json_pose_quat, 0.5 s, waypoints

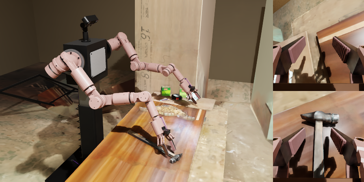R 665 -390 60, 52 -26 -81, -43 -90 2, 55. L 711 309 103, 62 10 -78, -27 -90 -33, 58. Camera 930 -1680 888, -32 88 -34, 94 34 0
{"right": {"position": [0.665, -0.390, 0.060], "rotation": [0.076, 0.930, -0.205, 0.296], "gripper": 0.055}, "left": {"position": [0.711, 0.309, 0.103], "rotation": [0.118, -0.925, 0.184, -0.311], "gripper": 0.058}}

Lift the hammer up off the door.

{"right": {"position": [0.666, -0.389, 0.056], "rotation": [0.077, 0.931, -0.205, 0.294]}, "left": {"position": [0.712, 0.309, 0.104], "rotation": [0.084, -0.939, 0.082, -0.322], "gripper": 0.060}}
